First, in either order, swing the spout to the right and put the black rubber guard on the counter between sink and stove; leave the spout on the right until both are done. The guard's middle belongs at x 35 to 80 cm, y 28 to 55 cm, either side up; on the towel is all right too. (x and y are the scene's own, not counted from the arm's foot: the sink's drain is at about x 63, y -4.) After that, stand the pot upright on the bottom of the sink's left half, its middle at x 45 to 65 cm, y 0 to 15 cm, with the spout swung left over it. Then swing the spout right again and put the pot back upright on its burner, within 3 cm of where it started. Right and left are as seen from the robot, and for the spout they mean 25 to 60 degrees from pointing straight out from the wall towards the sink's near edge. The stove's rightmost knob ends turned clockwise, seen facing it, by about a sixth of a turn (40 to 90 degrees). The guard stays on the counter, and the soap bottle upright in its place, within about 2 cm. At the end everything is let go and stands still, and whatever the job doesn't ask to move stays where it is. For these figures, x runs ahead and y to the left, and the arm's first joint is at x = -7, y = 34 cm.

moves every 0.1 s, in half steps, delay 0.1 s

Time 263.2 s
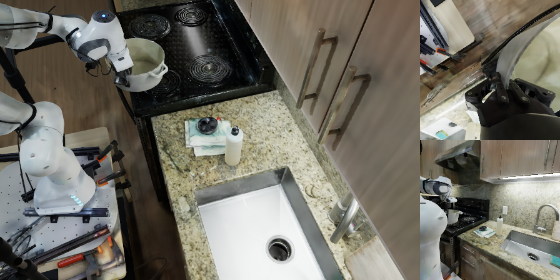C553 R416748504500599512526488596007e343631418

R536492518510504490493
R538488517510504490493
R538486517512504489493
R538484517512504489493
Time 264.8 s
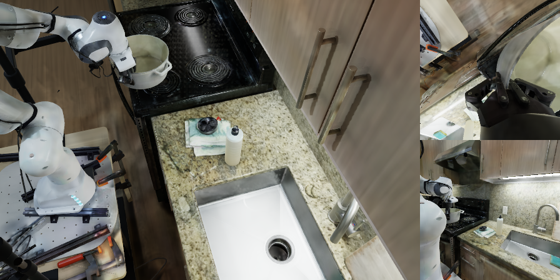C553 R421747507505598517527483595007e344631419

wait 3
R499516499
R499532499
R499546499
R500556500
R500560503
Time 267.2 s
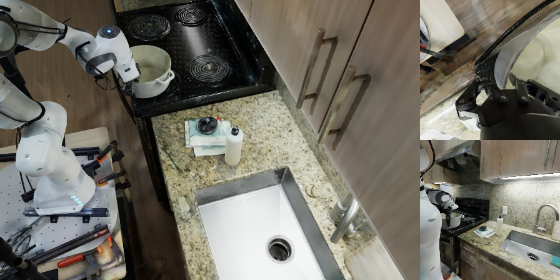C553 R421761508504598518527481595056e358628425

R499502490
R499500493
R499500493
R500500492
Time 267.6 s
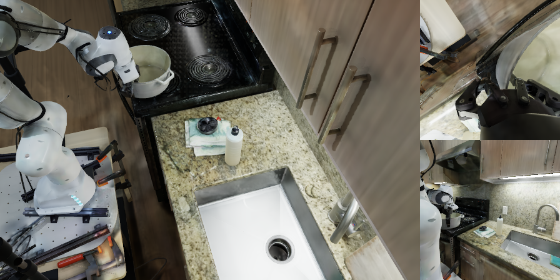C553 R421762508504598518527482594056e358628425

R502498493
R502498496
R500466494
R499436490
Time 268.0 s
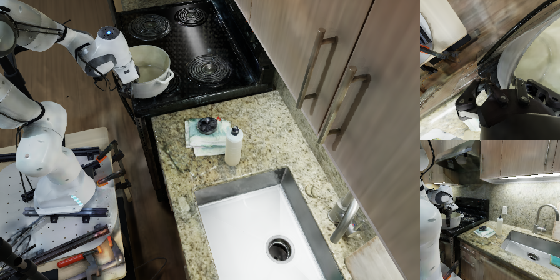C553 R421762506504599516527483595056e356628425

R496390487
R492352491506498497500
R517340506506492492500
R542342518506486486500
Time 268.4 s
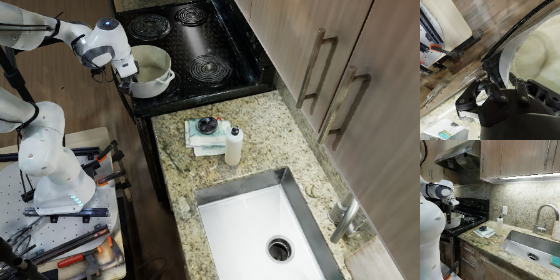C553 R422750503504599513530486594056e345631420

R566384526503482483500
R581426533502482484500
R591458538499482487500
R575478536500484494500
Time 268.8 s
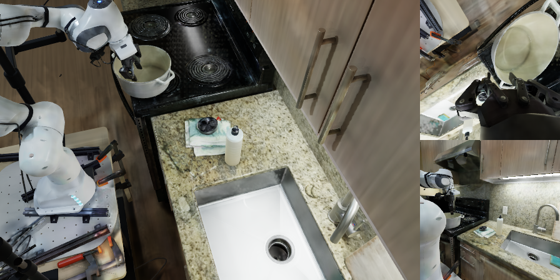C553 R430733504515598513524484596056e337634418

R578482547502482493490
R582482554503480492490
R590480560503480489493
R574482554503482492500
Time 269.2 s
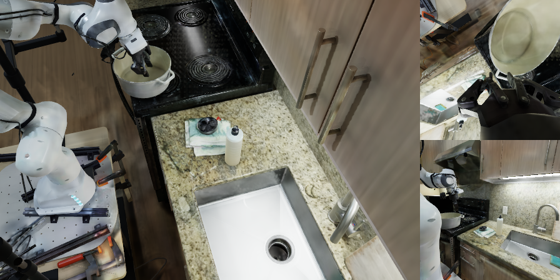C553 R442730506521597511519485597045e342632423

R578480556503482492500
R582478557503480492500
R593476560503480489500
R575480556504482493500
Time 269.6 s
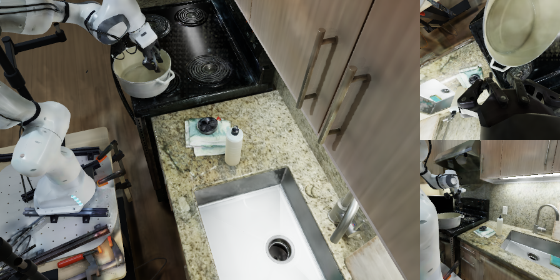C553 R453728510527596509513487598046e350631427

R579478557506482492500
R583476559506482492500
R592472562506482489500
R575474556507486493500
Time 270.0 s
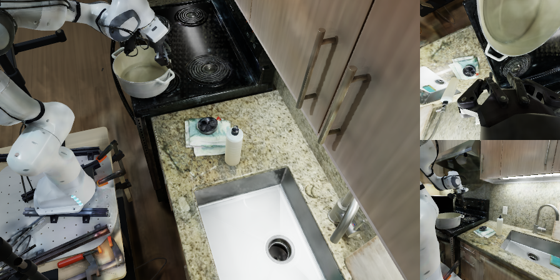C553 R462727513532594508506489599046e358630431

R576472557509486492500e605486489
R582470560507486490500e615488482
R589468565509484489500
R572468558511486495500
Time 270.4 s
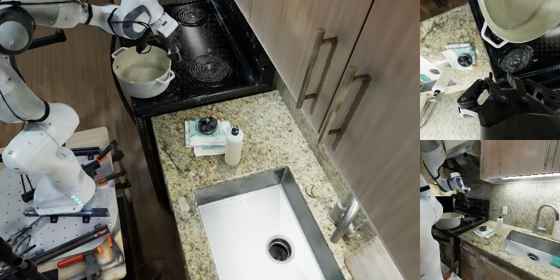C553 R475725517540591506499494600046e369629433

R576458557513486493500
R582450557512486489500
R593448558507482485500
R577456549506484486500
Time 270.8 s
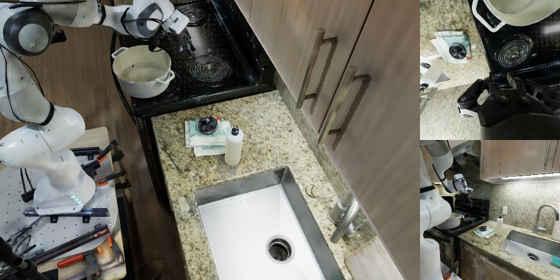C553 R486724522542590510494492599046e379630436

R584456547502484482500
R588456552501484480500
R600450556501484477500
R584454550501486480500
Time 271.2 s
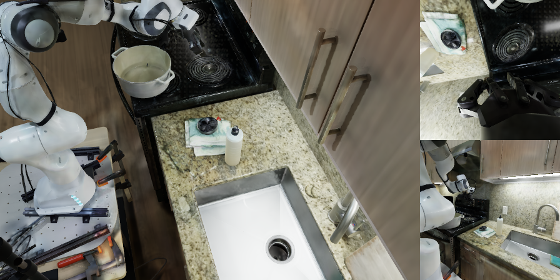C553 R496722526547588512489493599046e381633442

R589452550502486479500
R591448555502484479500
R598442556502482479500
R600440556503482477500
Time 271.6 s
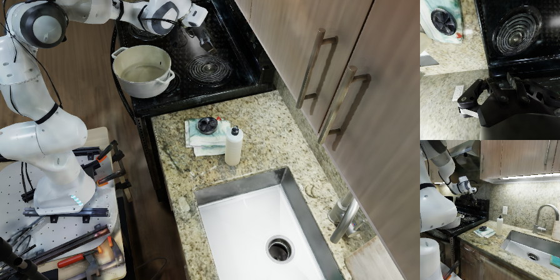C553 R506721529552585512484496599046e384638450

R578442550503486480500
R571442549505486482500e519532537
R561442550503486483500
R560440551505486482500
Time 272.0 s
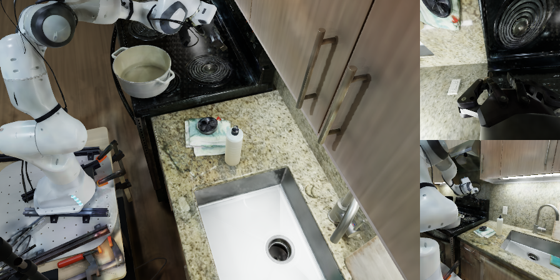C553 R516720532556582512481499598046e387642455

R553442547505486485500
R548442542506488486500
R546440539506488486500
R543438539506488486500
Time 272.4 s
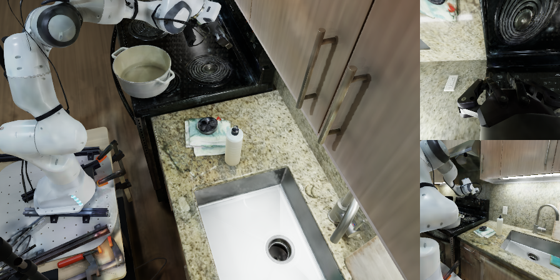C553 R521719534558580512478501598046e389645459

R540438539507488487500
R539440541507488487500
R537440539507488487500
R536440538507488487500
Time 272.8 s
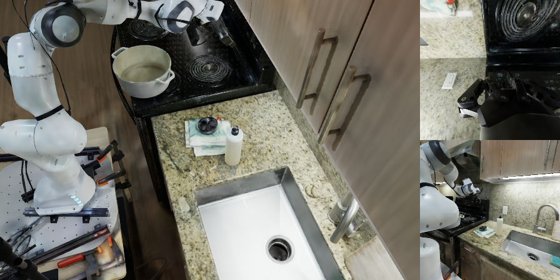C553 R524719535559580512477502597046e391647460

R529440536507490487500
R525440535509490489500
R520440533509490489500
R519440532509490489500
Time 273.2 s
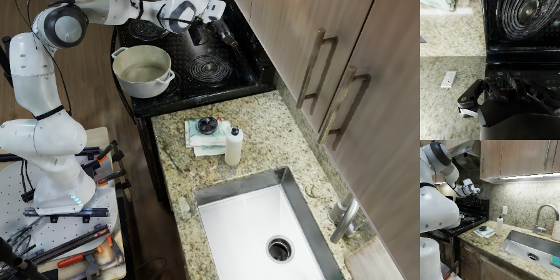C553 R526719536560579512477503597046e392648461

R519442532509490489500
R518442530507490490500
R515450524507492493500
R509466516504496496500
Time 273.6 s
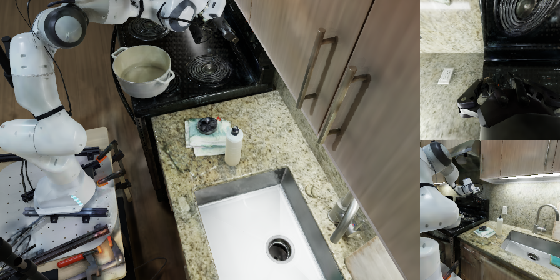C553 R527714538562577516474501597046e393648461

R506482506
R500496500
hold
R497504497
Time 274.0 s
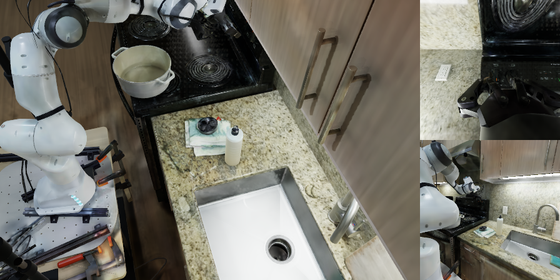C553 R529711540563576518472500596046e393648461

R497504497
R497504497
R497504497
R497504497
R497504497
R497502497
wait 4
R522508506
R548516515
R574524523
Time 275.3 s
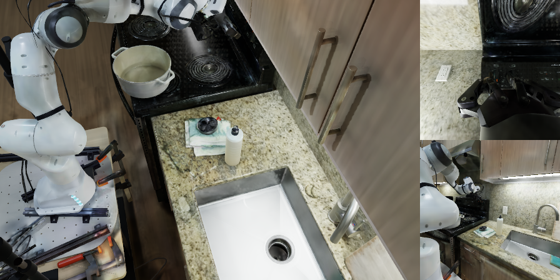C553 R529712540563576518473499596046e394649461

R595530531
R590534531
R577536529
R559534530
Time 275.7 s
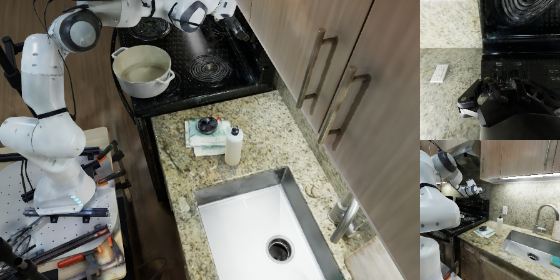C553 R539716541563575518474499596046e401655464

R545530529
R530516526
R521504522
R515496516499496501460
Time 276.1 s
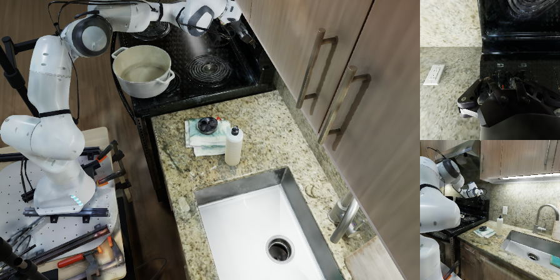C553 R545721543564575517474500597046e406661467

R510494513499496501460
R510494510500498503460
R508496509500498503467
R510496504499498501476
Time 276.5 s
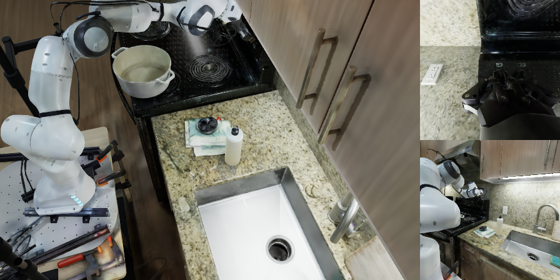C553 R545721545563575518473500596021e407663467

R511496500500498500482
R511496500500500497481
R511496500500500497481
R511496500
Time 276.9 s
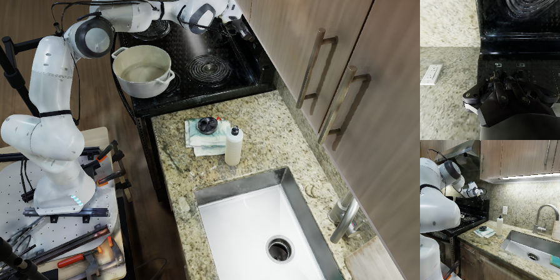C553 R545721545562576518473500596019e408663467

R511496500
R511496500
R511496500
R511496500507502499490
R511496500514504500490
R511496500525506503490
R511496500535510505490
R511496500545512507490
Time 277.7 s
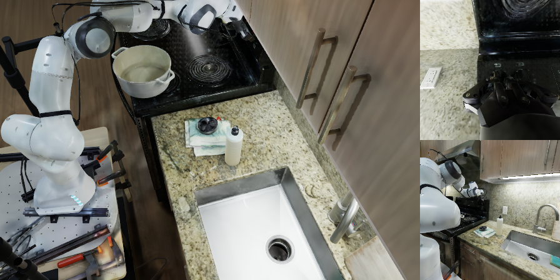C553 R545721545560577521475493597019e408662466

R511496500549514506490
R513496499552516506490e512482478
R513496499552516506490
R513496496551518504490
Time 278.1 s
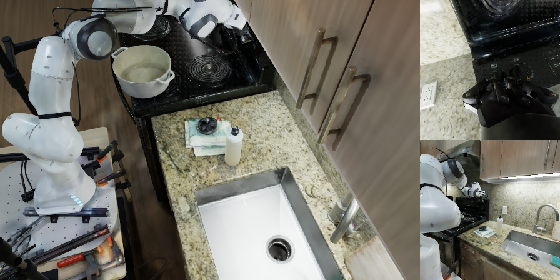C553 R544721546555575535483469593019e410659462

R513496496548518504490
R514496495548518504490
R513498493548518504490e515496486
R514498492547520505490e513500490
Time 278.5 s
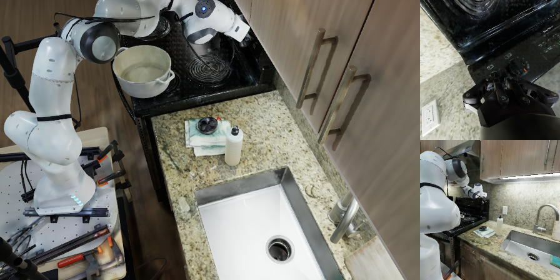C553 R544721547553569548492447585019e413656458

R513498490545520504490
R514500489542520504490
R514500489538518505490
R513502488531516504490
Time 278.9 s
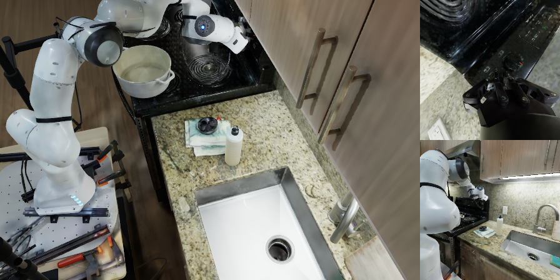C553 R544720547554556563504424565019e415656456

R515502486524514502490
R513504485513510499490
R513504485504508499490e497506508
R513506485497506497490e496506510
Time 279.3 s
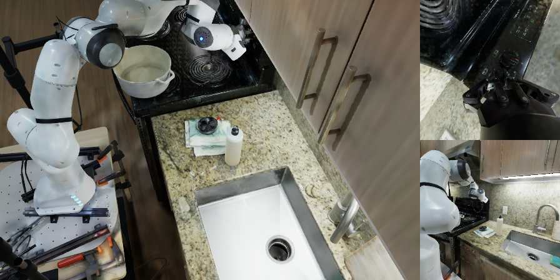C553 R544720548555549568510415552019e416656455

R513506485496504496490
R513506485496504496527
R513506485493504496527
R513506485493504496527
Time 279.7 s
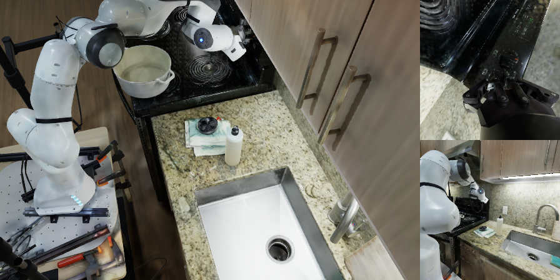C553 R545719547555548568510415551023e416656455

R503510492494504497519
R494514500494502500510
R492516500
R490516501
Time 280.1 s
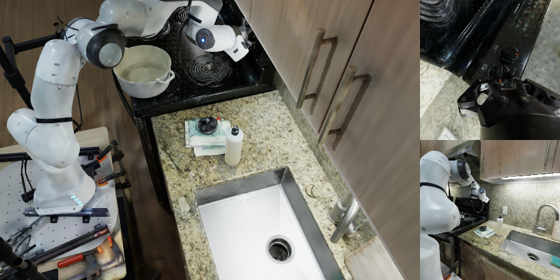C553 R547718545557547568509415552046e417656455

R490516501
R492514500
R492508500
R496500498
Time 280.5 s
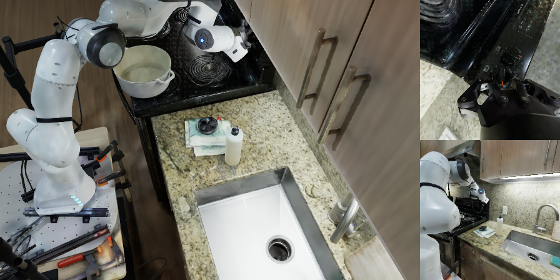C553 R547721546557548566509416553046e416657456

R496496498
R497494497
R482482481
R468472467
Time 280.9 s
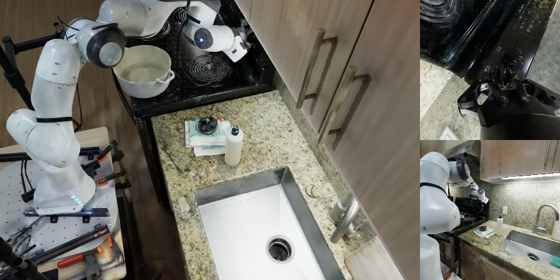C553 R546721546557549566509416554046e416657456

R452462452501500501522
R436458447501498501522e436428470
R432460449501496501520e429430474
R430468459501496501510
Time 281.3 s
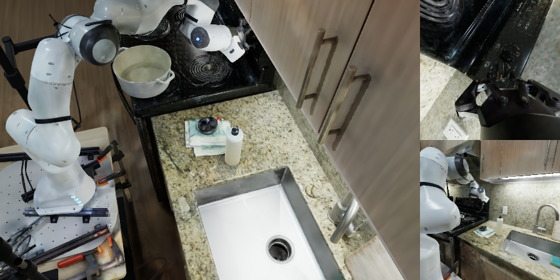C553 R545718541559549564511416554057e413653454

R440484472501494501500
R447492476501492501519
R455496476501492501520e465468481
R462494478503494500517e467470482
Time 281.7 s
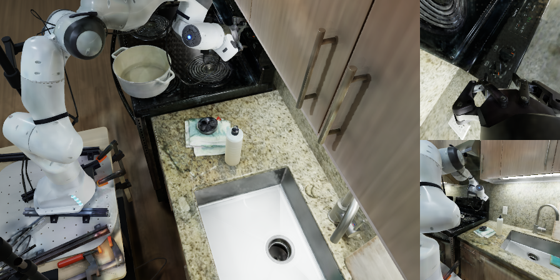C553 R538713536559549564511417554075e405647453

R461492482503494500508
R461492488503492500500
R462492486503492500500
R464492485503492500500
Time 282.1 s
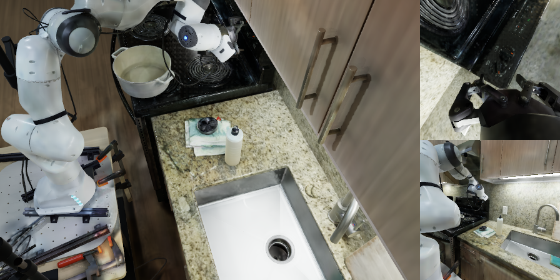C553 R536712534559549563511417554088e402645452

R469492488503494500500
R472494491503494500500
R476496495503494500500
R477498497503494500500
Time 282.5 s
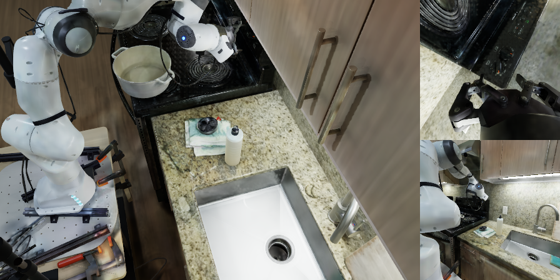C553 R534711533559549564511417554088e401643450

R480500497503494500500
R482500498503494500500
R483498500503494500500
R487498501
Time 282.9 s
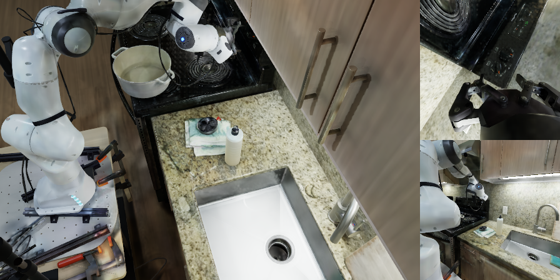C553 R533712532558549565511416554088e401642449

R492498500
R496500501
hold
hold
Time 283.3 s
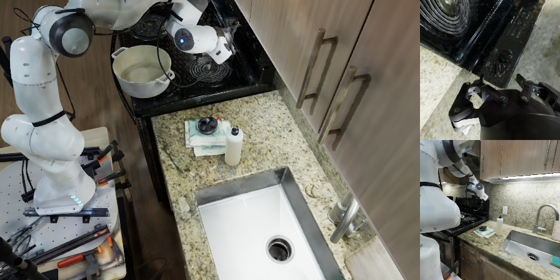C553 R532711532557548566510416553088e400641448

R503502503
R503502503
R504502502
R504502502
R506500500
R506500500
R506500500
R506500500
R506500500
R506500500
R506500500
R506500500
R506500500
R506500500
R504500502
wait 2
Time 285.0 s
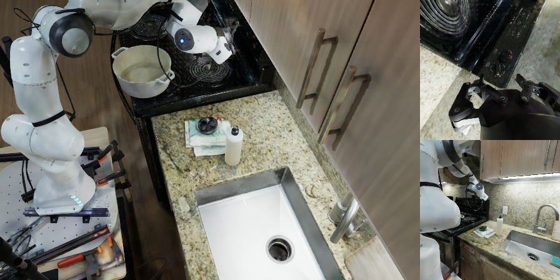C553 R531711532557548566510416553088e400641448

hold
hold
hold
hold
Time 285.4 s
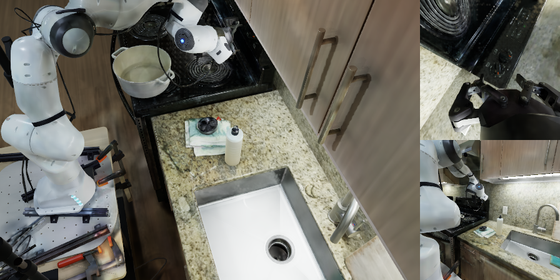C553 R532711532557548566510416553088e401641448

hold
hold
hold
hold
hold
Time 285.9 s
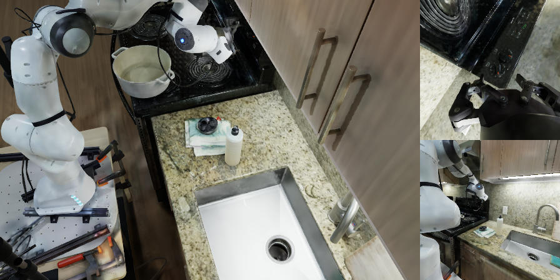C553 R532711532557549566510416553088e401641448

hold
hold
hold
hold
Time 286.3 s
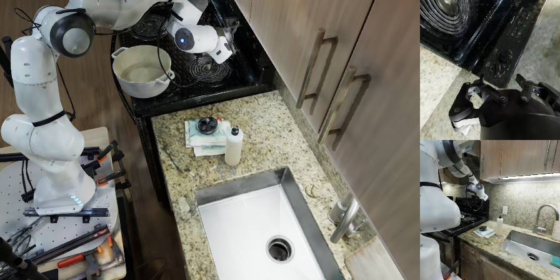C553 R532711532557549566510416553088e401641448

hold
hold
hold
hold
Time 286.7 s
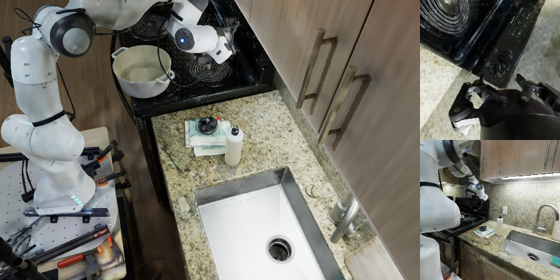C553 R532711532557549566510416553088e401641448

done
